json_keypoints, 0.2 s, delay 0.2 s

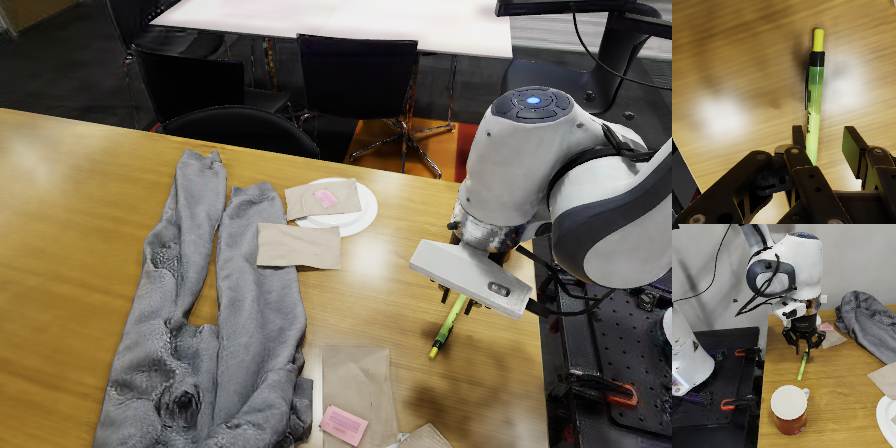R 380 26 68, 0 0 -100, 95 -33 0, 34. Camera 475 416 605, 17 -68 -72, -97 -24 0
{"arm": {"points": [379.9, 26.5, 188.3, 354.1, 35.0, 68.3, 405.3, 17.3, 68.3]}}

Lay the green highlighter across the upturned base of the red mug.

{"arm": {"points": [379.9, 25.5, 164.0, 356.9, 33.3, 43.9, 402.8, 17.0, 44.0]}}
